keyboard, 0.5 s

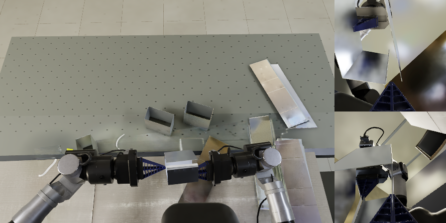R 72 960 250, -99 -1 -11, 7 72 -70, 2. L -18 865 244, 100 2 8, -4 -72 69, 0. Camera 1174, 0 89 46, 100 0 0

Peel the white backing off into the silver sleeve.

R> x2 L> a10 r4 w1 q1 l1
